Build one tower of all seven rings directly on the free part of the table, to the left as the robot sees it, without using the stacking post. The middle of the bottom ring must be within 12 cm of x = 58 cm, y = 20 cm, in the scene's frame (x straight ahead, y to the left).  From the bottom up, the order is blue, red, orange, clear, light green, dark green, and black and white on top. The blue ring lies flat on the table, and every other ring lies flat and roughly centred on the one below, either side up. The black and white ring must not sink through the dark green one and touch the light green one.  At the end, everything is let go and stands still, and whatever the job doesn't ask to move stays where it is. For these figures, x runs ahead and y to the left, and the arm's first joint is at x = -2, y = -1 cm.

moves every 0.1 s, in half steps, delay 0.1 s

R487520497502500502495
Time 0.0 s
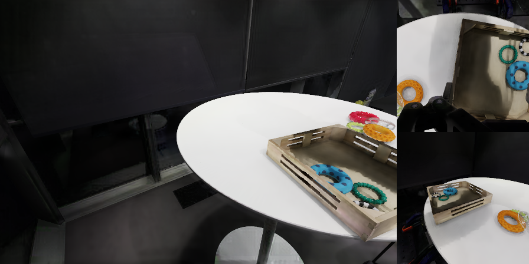C529 R620517352505597476410493456088e660441257

R474538493504498501495
R459562490509498502489
R446578485511498502493
R445580481511500502494
R444582477511500504492
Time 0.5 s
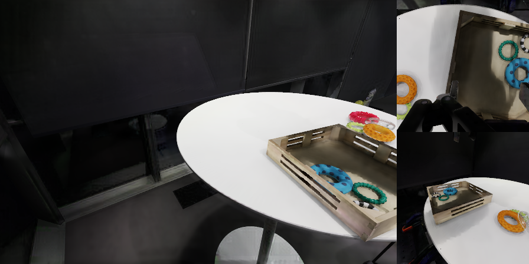C529 R615525352505598480412495453075e659441257

R446582476511502506492
R448578478511502506492
R446580478511502506490
R444580477513502505492
R446580478511502506494
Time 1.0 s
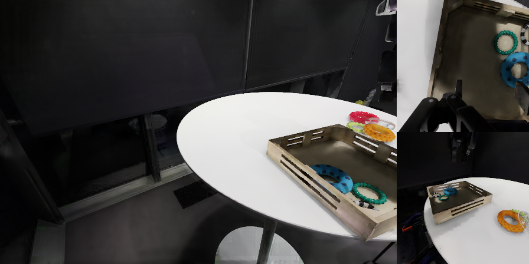C529 R605539350504599487413497451062e658441257

R446582476511502504492
R445582479511502504492
R447578480511502504493
R447576480511502504493
R453570481509502504493
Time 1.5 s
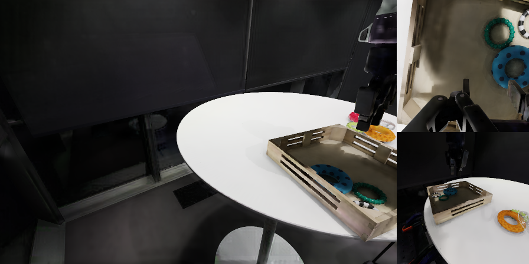C529 R595554347503600494414499449049e655440259

R460562484509504504495
R469552486507504505500
R478538490505504503500
R482530492
R484524493
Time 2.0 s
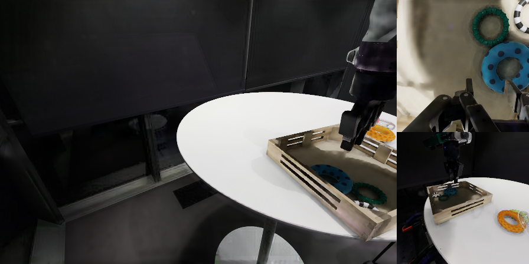C529 R588564345501600498414500449043e652441263

R484522493504502501500
R484522491
R486520491
R488520492
R491520494
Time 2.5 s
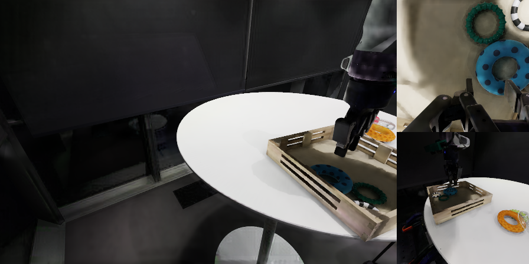C529 R585567344500600499414500448043e650441265

R495514495
R497510495
R499506494
R499504496
R499502496
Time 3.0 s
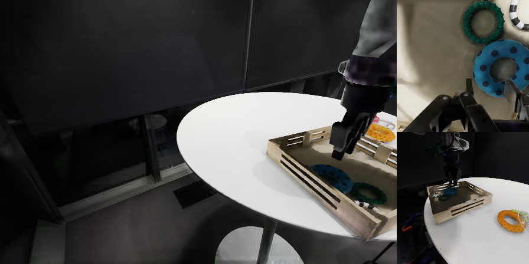C529 R584569344500600499414500448043e649441266

R501502496
R501502496
R504502497
R504500497
hold
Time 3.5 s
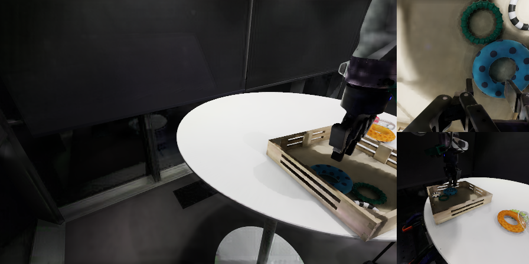C529 R584570344500600500414500449043e649441266

R502496500
R500496500
R500496500
R500496500
R500496500
R502496500
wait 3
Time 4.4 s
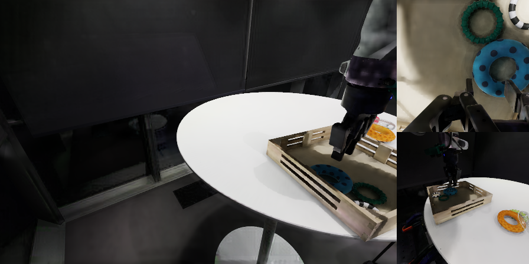C529 R584570344500600500414500450043e649441266

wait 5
R500518500
R500538500
R500554500
R496562503
R495562505
R494554509
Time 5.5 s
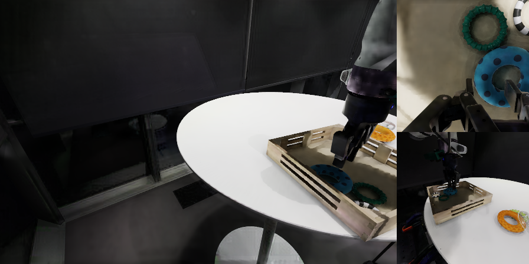C529 R585575342501600500414500449043e648441268

R492540510
R492534512
R494530511
R494530509
R494528509
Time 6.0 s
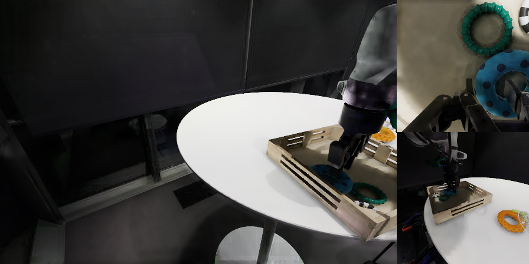C529 R585580342501600500414500449043e645442271

R496530509
R496532509
R496528509
R496522509
R496516511
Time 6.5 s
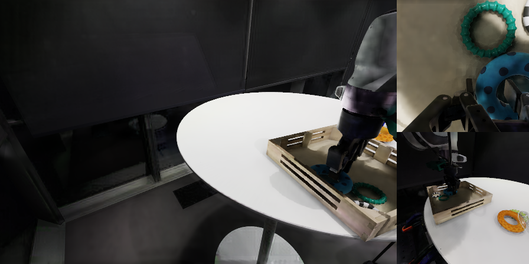C529 R585583342501600500414500449043e644442273

R496514511
R496512511
R496512511500502502460
R496512509500502502460
R498510509500502500460
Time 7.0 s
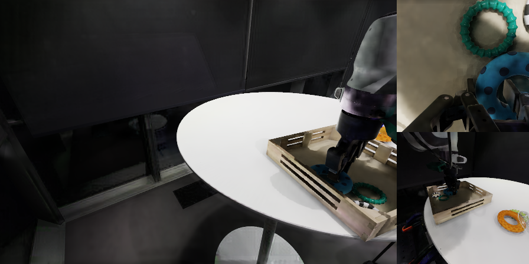C529 R585584342500600500414500449036e643443274

R499506506500502500469
R499506504500500500470
R499506504500500500470
R499506504500500500470
R501506504
R501506504
R501506504
R500506502
R500506502
R500506502
R500504502
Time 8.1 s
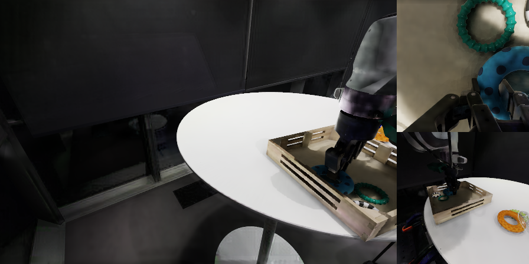C529 R584584343500600501413500450030e643443274

R500504502
R500506502
R502506500
R502506500
R502504500
R502484500
R502462500
R494420501
R488380502
R464376505
R442390506
R423414504
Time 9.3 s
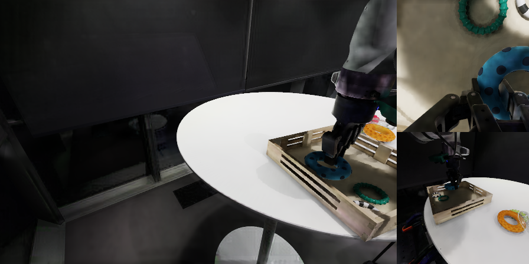C529 R581574347500600502413501450030e645442272

R437446493
R432468496
R423484504
R410488510
R424490508
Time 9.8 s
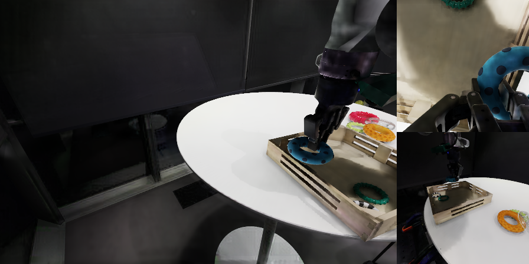C529 R569566350499600503413500450030e643443273

R420490510
R415488512
R405484514
R422484508
R420488508
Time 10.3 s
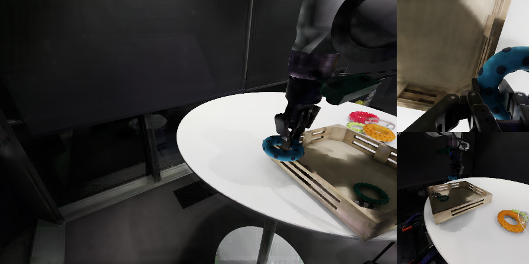C529 R555567354498600502413500450030e635446281

R417490511
R407490515
R424488510
R436514505
R449536500
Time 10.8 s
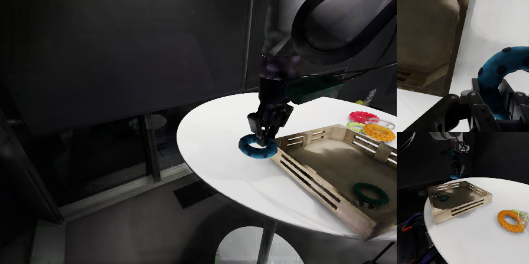C529 R541568359498600502413500450030e627452289

R456548497
R462540496
R469534496
R476524495
R484516493
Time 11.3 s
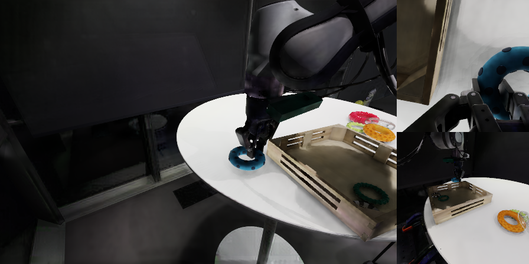C529 R536579360500600500413500450030e620457295

R486510491
R488504490
R490500490
R490498492
R490498492
